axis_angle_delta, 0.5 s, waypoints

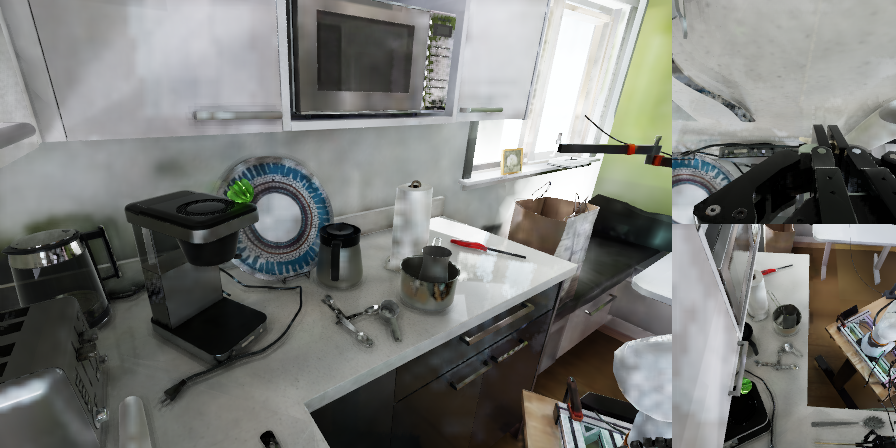R 484 389 69, 68 -42 -60, 51 86 -1, 7. Camera 324 530 562, 40 -84 -36, -90 -43 1

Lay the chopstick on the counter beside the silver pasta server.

position: 0.6 1.5 -4.8; rotation: 0.01 -0.92 0.39 1.3; gripper: 3.0
